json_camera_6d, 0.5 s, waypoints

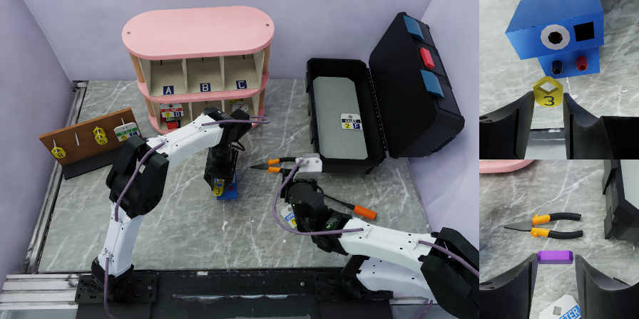R 148 44 957, -4 -68 73, 100 -3 3, 36. L -60 76 1008, -4 53 85, 98 17 -6, 27. Camera 961, 2 -52 -85
{"right": {"position": [0.148, 0.044, 0.957], "rotation": [0.001, -0.731, -0.682, 0.999, -0.030, 0.034], "gripper": 0.036}, "left": {"position": [-0.060, 0.076, 1.008], "rotation": [0.174, -0.833, 0.526, 0.984, 0.166, -0.062], "gripper": 0.027}}

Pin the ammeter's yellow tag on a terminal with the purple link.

{"right": {"position": [0.148, 0.044, 0.957], "rotation": [0.002, -0.731, -0.682, 0.999, -0.030, 0.034], "gripper": 0.000}, "left": {"position": [-0.056, 0.078, 1.014], "rotation": [0.131, -0.839, 0.528, 0.991, 0.126, -0.047], "gripper": 0.000}}
